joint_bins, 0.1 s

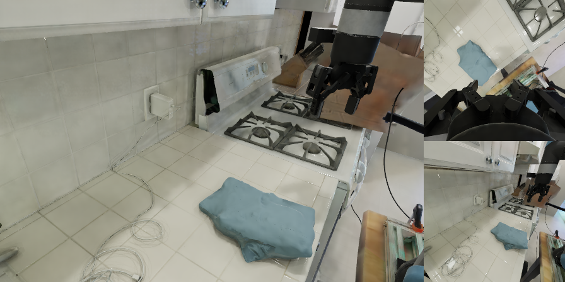R joints -204 -115 104 -78 -90 17, 330 -1 313, -2 0 -100, -66 -75 1, 85. Camera 319 571 515, 39 -77 -50, -87 -49 8

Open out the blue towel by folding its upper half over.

134 130 131 123 128 127 210
